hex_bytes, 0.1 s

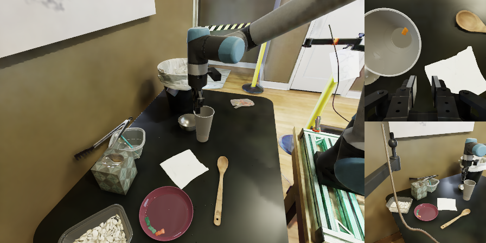R 51 408 629, 1 100 -6, 16 -6 -98, 20. Camera 637, -2 60 80, 100 3 0

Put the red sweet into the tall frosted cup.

63E9CE90B7EF7FE7F2C54
